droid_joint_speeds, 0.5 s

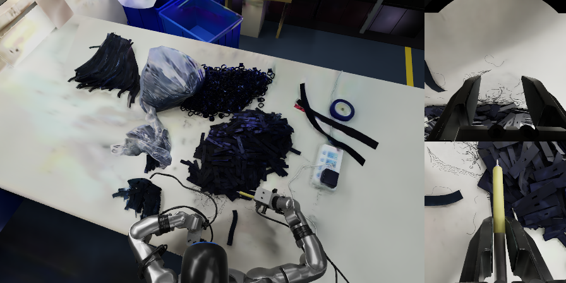R joints -38 -78 30 -1 41 16 50, 307 -189 102, 38 58 -72, 91 -38 16, 12. L joints -82 52 -74 -23 24 -27 -79, 226 47 63, 18 -5 -98, 27 96 0, 47. Camera 37 -22 1091, 48 1 -88, -3 -100 -2

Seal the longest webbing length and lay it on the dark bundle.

[0.00, 0.00, 0.00, 0.00, 0.00, 0.00, 0.00, 1.00, -0.33, -1.09, -0.30, 0.48, -0.10, 0.67, -0.05, 0.36]
